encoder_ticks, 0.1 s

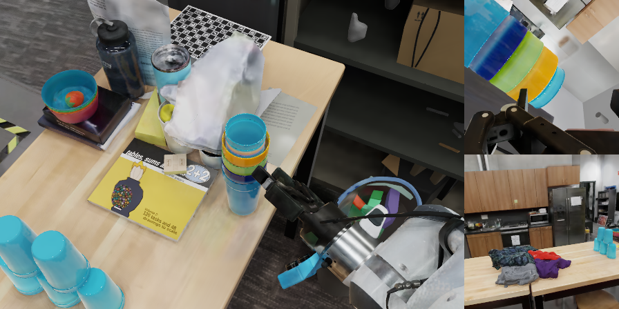R joints -110 15 25 -135 119 105 -106, 577 262 244, 46 89 9, -60 23 77, 88. Camera 145 159 910, 54 20 -82, 35 -94 0
800,2215,2338,510,3399,3240,841,88

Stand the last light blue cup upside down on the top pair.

800,2309,2318,595,3359,3164,662,88
